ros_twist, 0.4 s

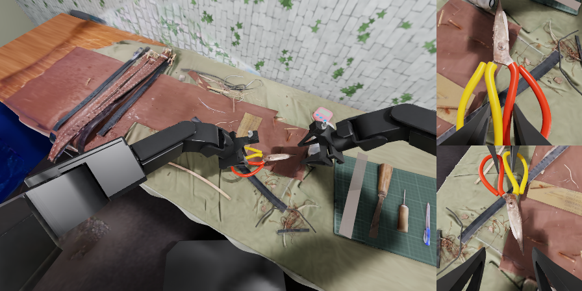R 480 -229 159, 6 63 -78, 100 -9 0, 55. L 488 -60 108, 2 -65 -76, -100 -3 1, 27. Base. Camera 216 25 665, 50 0 -86, -2 -100 0

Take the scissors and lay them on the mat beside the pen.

right_twist: {linear: {x: 0.011, y: 0.040, z: -0.019}, angular: {x: 0.05, y: 0.01, z: 0.16}}
right_gripper: {position: 0.056}
left_twist: {linear: {x: -0.001, y: -0.003, z: -0.008}, angular: {x: 0.02, y: 0.01, z: -0.03}}
left_gripper: {position: 0.000}
cmd_vel: {linear: {x: 0.000, y: 0.000}, angular: {z: 0.000}}
